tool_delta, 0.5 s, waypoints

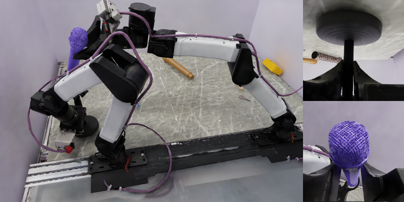R -211 310 584, -93 -13 -35, -26 -44 86, 34. L -272 623 640, 4 88 48, -100 0 8, 17. Camera 687, 0 65 76, 100 1 0

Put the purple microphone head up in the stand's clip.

R475524467509525524466 L496496500502497501484
